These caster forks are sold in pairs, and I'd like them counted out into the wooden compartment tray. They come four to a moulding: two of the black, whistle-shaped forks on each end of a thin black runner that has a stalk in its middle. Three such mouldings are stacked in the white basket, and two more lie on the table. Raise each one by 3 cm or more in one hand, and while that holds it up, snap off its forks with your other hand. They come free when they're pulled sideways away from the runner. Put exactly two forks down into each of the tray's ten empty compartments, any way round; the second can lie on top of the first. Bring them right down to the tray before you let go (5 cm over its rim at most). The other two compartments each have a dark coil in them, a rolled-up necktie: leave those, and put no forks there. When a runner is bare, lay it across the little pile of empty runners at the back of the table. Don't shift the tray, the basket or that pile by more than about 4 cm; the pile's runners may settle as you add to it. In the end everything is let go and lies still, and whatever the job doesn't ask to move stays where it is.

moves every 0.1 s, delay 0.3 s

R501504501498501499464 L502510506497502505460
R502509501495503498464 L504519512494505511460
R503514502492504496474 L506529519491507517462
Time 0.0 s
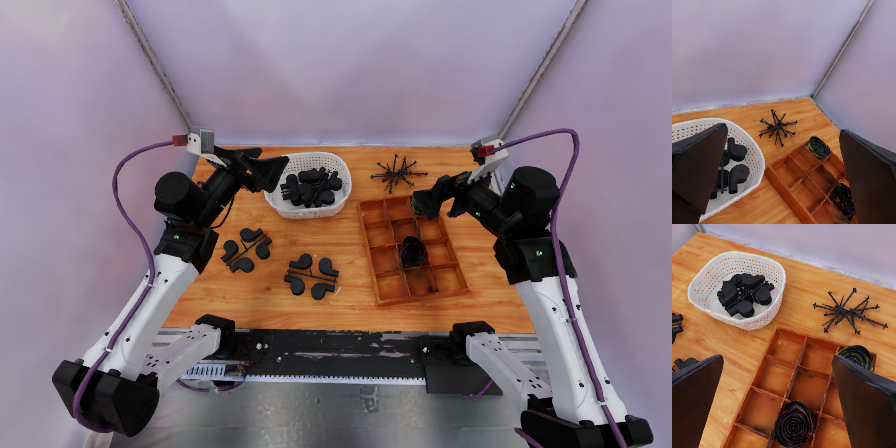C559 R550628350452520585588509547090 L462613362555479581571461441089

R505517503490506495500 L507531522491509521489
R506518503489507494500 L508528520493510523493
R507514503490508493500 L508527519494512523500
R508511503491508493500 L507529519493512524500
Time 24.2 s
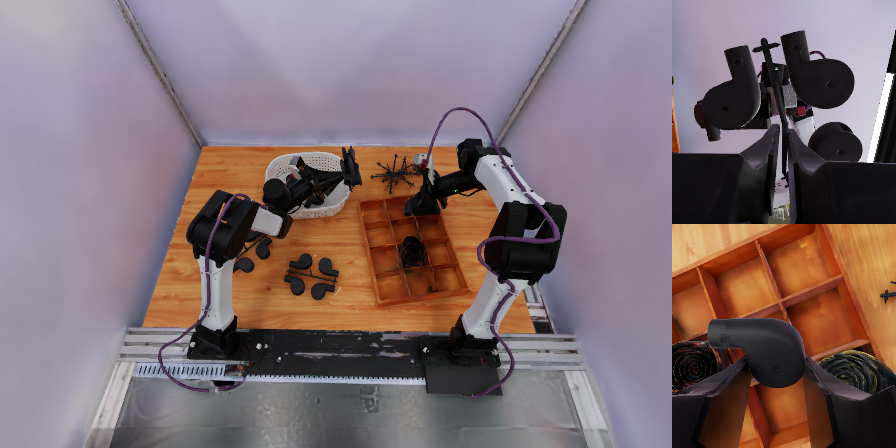C559 R555681370425565511522509597040 L501659386581478554470405506004

R531520489497496485490
R525523489496496488490
R518525489496497492490
R512527488495497494490
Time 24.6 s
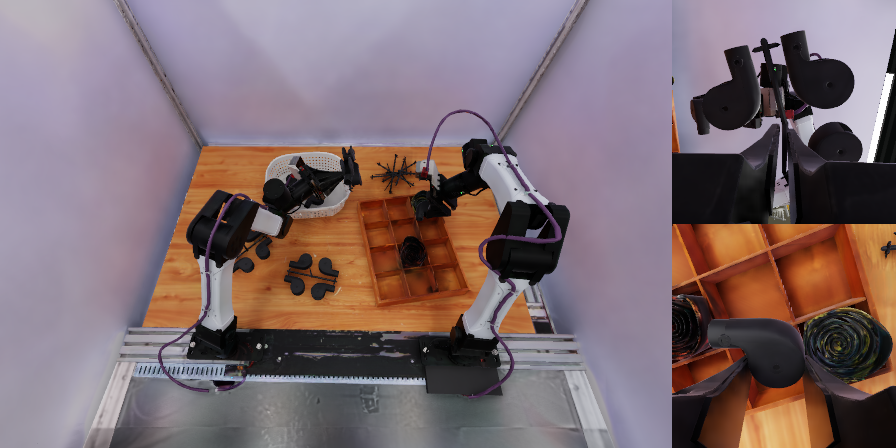C559 R565685370437577511520503598040 L501659386581478554470405506004

R509528488495497496490
R507525489495498497490
R506522490496498498490
R505521490496498499490
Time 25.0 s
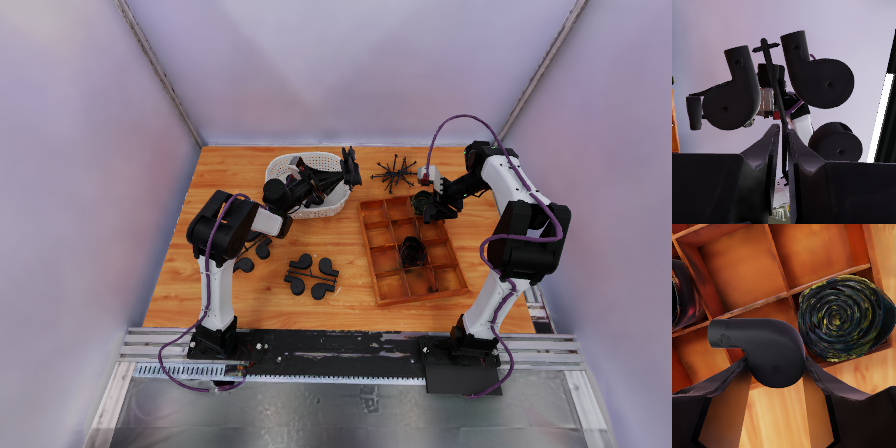C559 R570688369445583510519501598040 L501659386581478554470405506004

R505521489496498499490
R505521489495498500490
R503519488495498500490
R502516489495498501490
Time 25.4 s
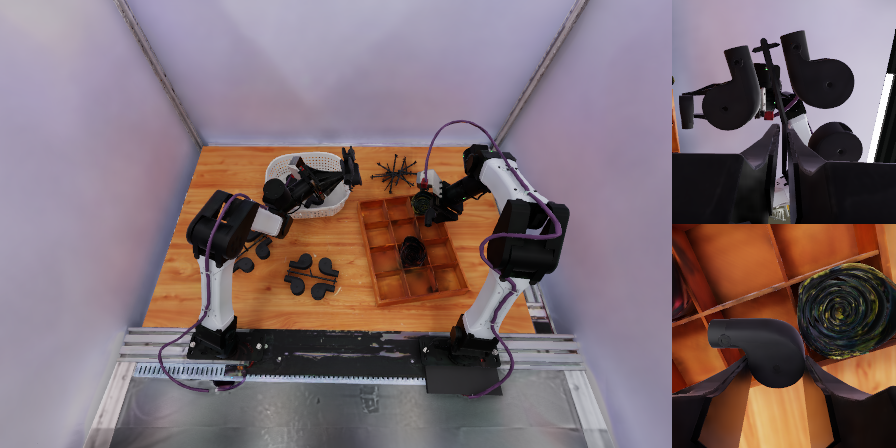C559 R572692370448585510519499598040 L501659386581478554470405507004

R500514488495498501490
R499512488495498502490
R499512487494499502490
R499512487494499502490
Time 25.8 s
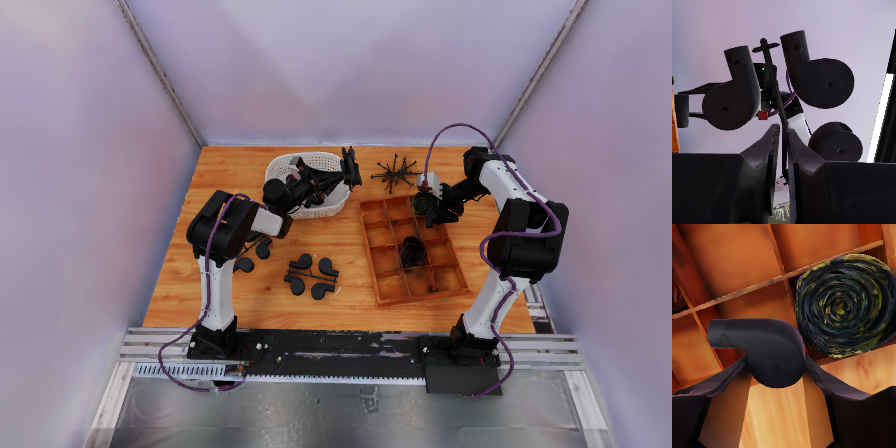C559 R573694370450586511518499598040 L501659386581478554470405507004

R499511488495499502490
R498507491496499502490
R498502494
R498499498
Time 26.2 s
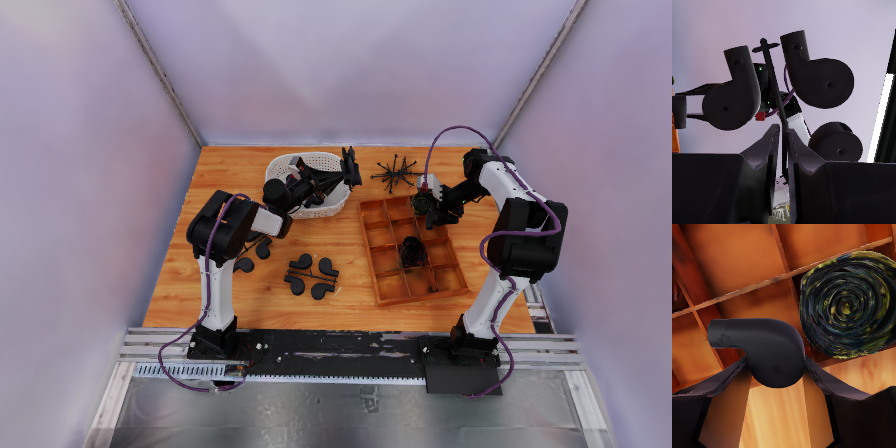C559 R574696369450586509518501598040 L501659386581478554470405507004

R498498498
R498498498
R498498499
R498498500
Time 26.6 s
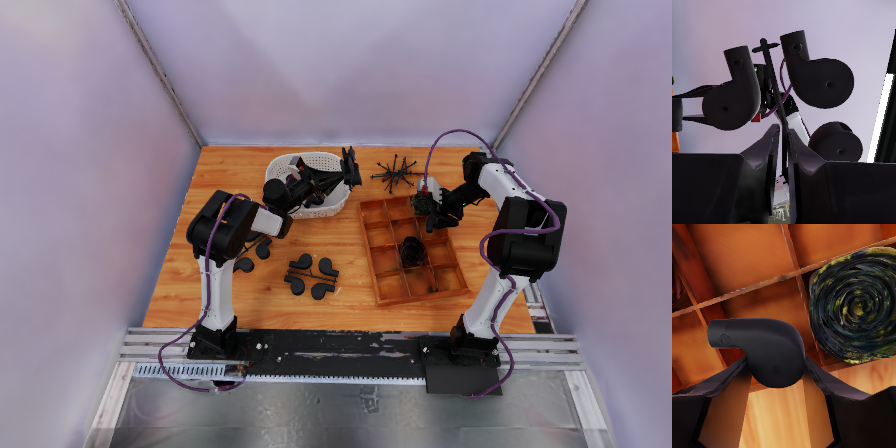C559 R574697367449586507517502599040 L501659386581478554470405507004

R498498500
R499498501
R499499501
hold
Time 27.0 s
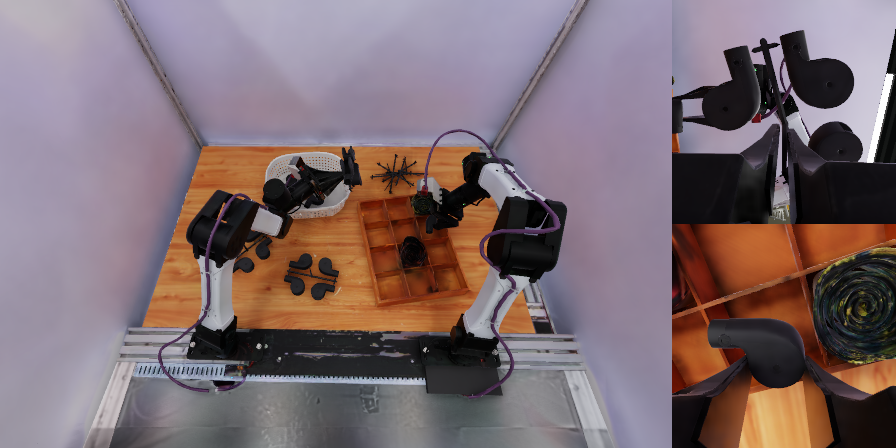C559 R573697367449586506517503599040 L501659386581478554470405507004

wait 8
R501512503
R502526504
R502525503500500499514
R502521502500500500510
R502511503501500499510
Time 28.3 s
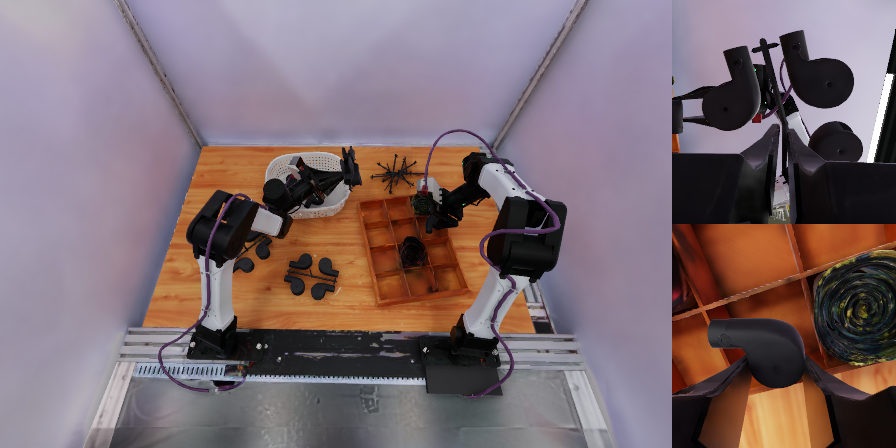C559 R573698367448585506517503599040 L501659386581478554470405507004

R502505504
R502504502
R501504500
R500487500499500500500
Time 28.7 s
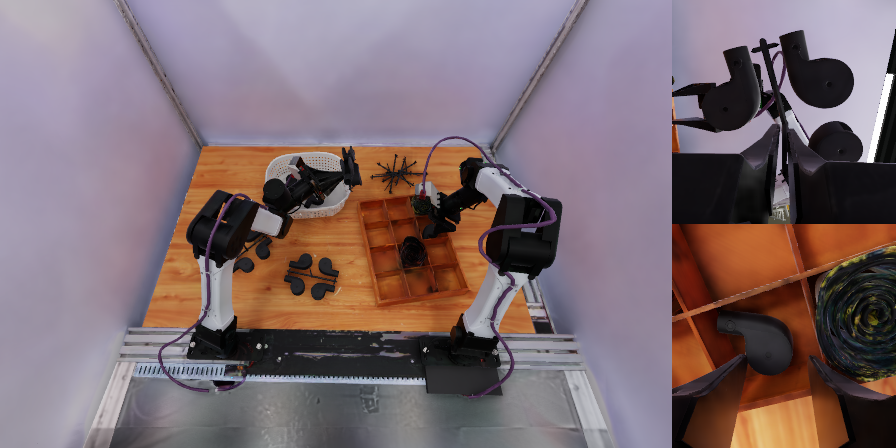C559 R573703367448585506517504599050 L501659386581478554470405507004

R500470500
R489457505499501508500
R477448509499501516500
R466453508497501523517
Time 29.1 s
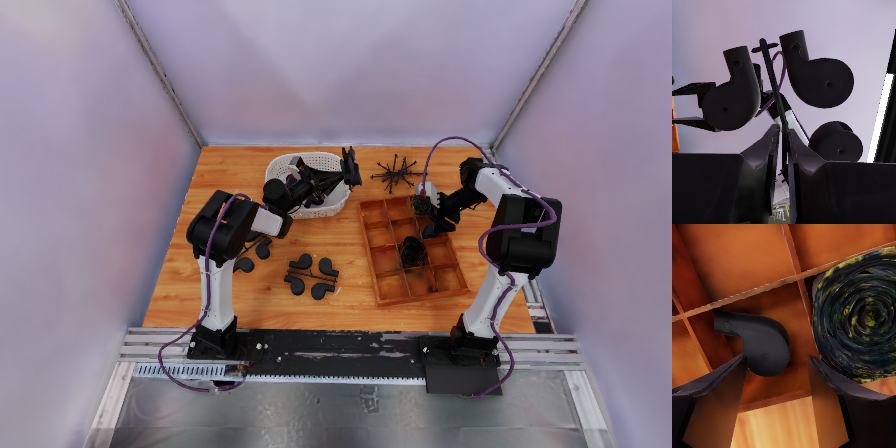C559 R573702368448585506517503599050 L501659386581478554470405507004

R459462506495502528517
R455473504492502530513
R453477505492502531500
R452476508493502531500
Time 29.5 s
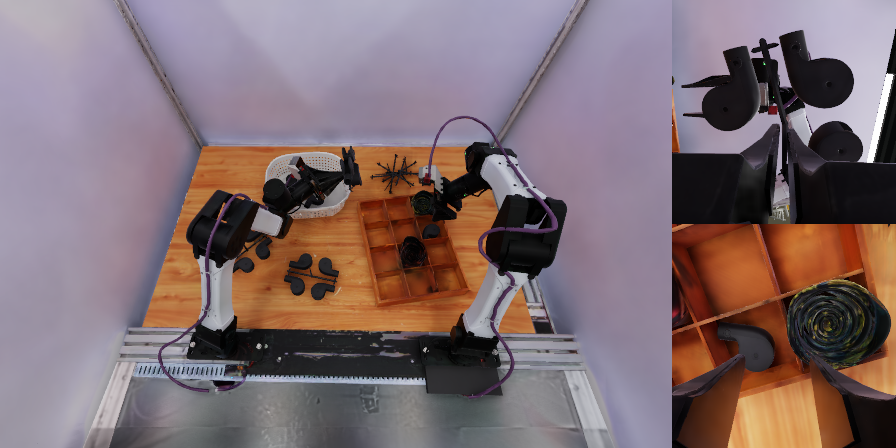C559 R569689373439578510517501599060 L501659386581478554470405507004

R453473511495502532500
R451472512496502532500
R450473513496501532500
R450473515497501532500
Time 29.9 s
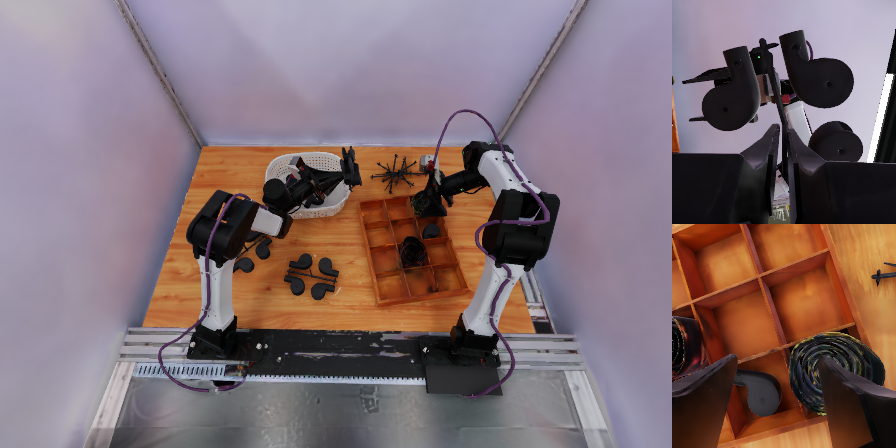C559 R559686375421560508518511598067 L501659386581478554470405507004

R450473517498502532500
R450473518499502533500
R450474517499502533500
R449468518502501531500
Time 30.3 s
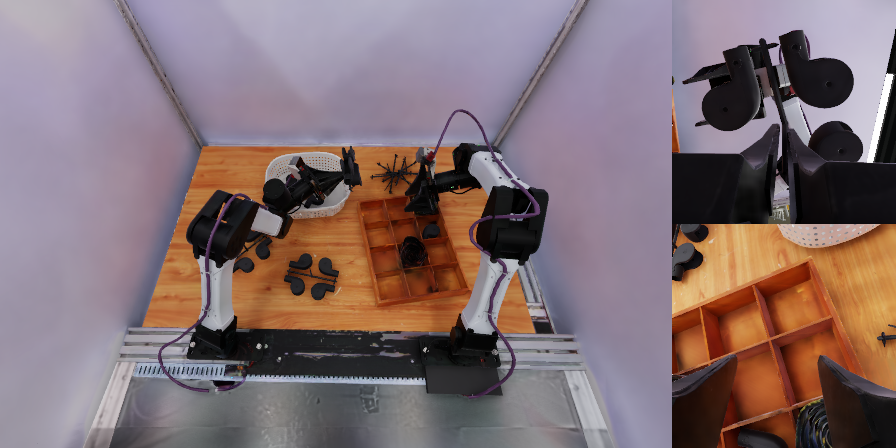C559 R547682378407537508516521596067 L501659386581478554470405507004

R447454523507501530500
R455448520510500525500
R452448512510499524500
R445449503508497522500
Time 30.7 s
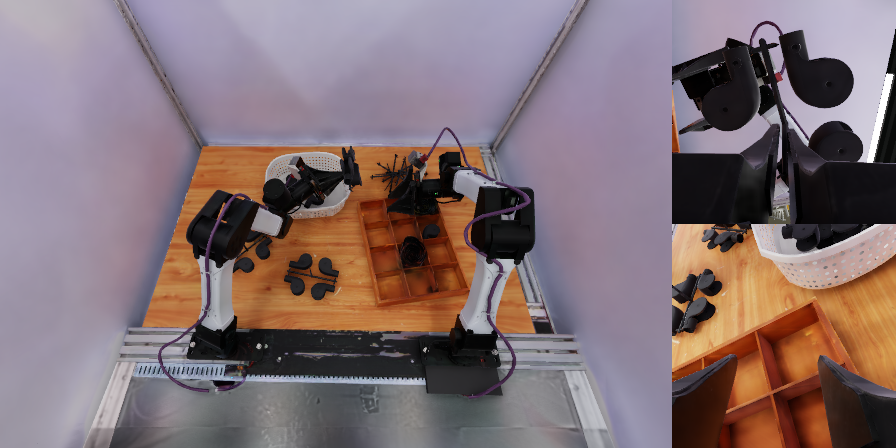C559 R536687381402516511516535592067 L501659386581478554470405506004

R441453496506497520500
R440459491505496519500
R442466488503497516500
R450469488503498514500
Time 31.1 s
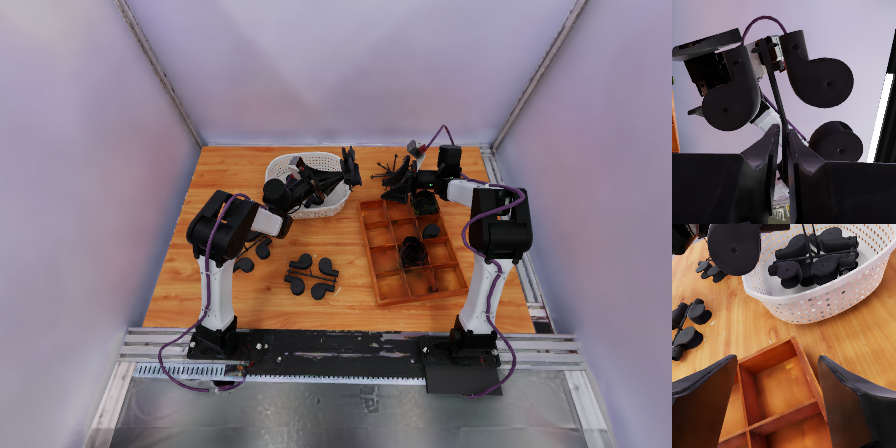C559 R531681389401507515516531594067 L501659386581478554470405506004

R460469493503500511500
R473471500504502508500
R485476507504505506500
R490481512503506504500
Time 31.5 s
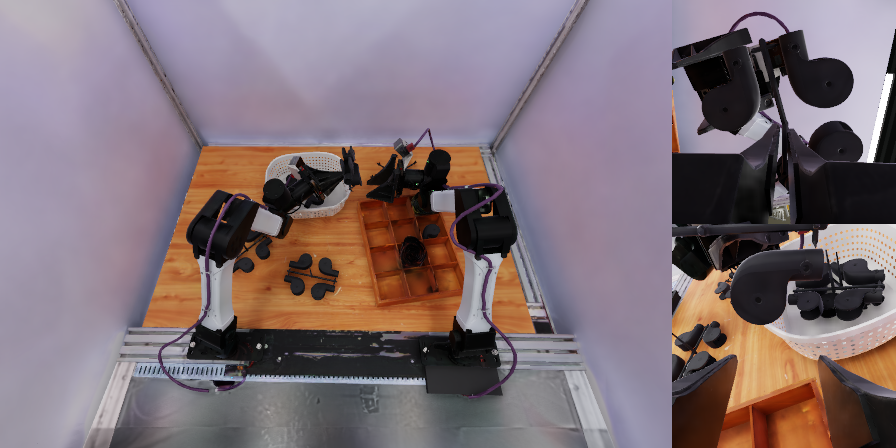C559 R518677386400497508507532594067 L501659386581478554470405506004

R489483513503506504500
R488483514503505503500
R489483514503505503500
R489484513503505503500
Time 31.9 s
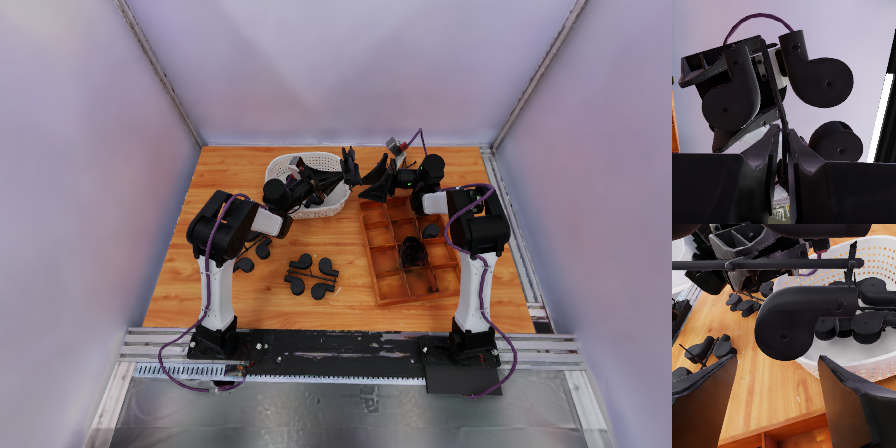C559 R514674385400494506504532595067 L501659386581478554470405506004

R491487511502505503500
R493489511502505502500
R493489511502505502500
R493489511502505502500
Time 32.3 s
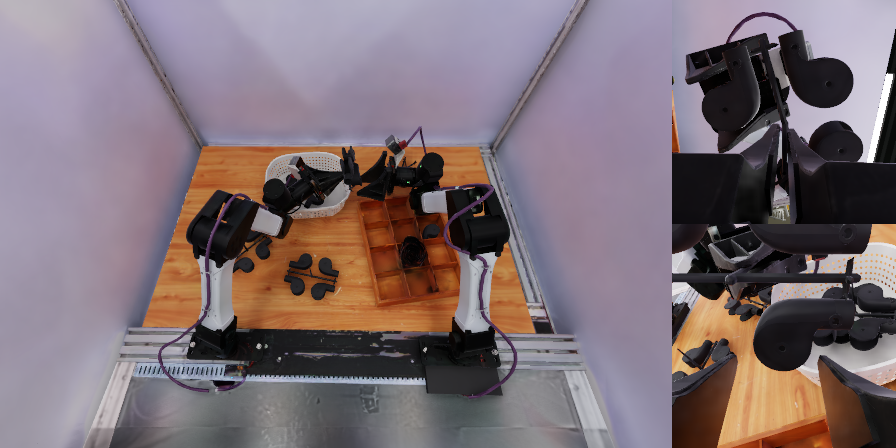C559 R512672385400493507504531595067 L501659386581478554470405506004

R494489510502504502500
R496491507502503502500
R499495504
R500498502
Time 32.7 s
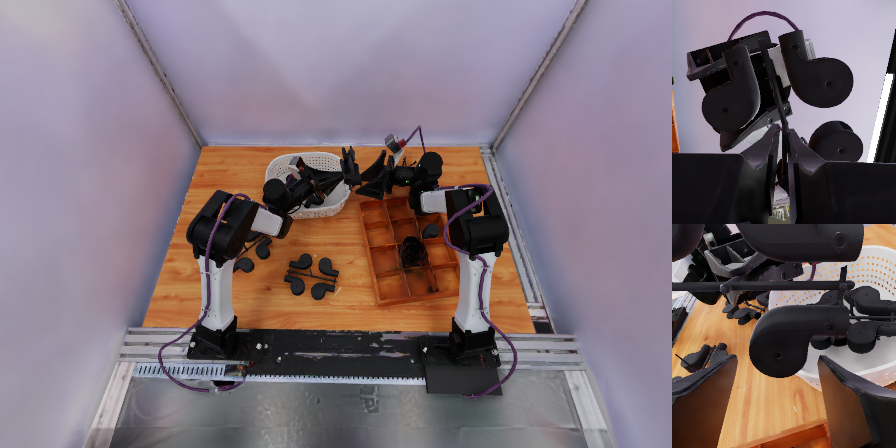C559 R511671387401492509506531595067 L501659386581478554470405506004

hold
hold
hold
hold
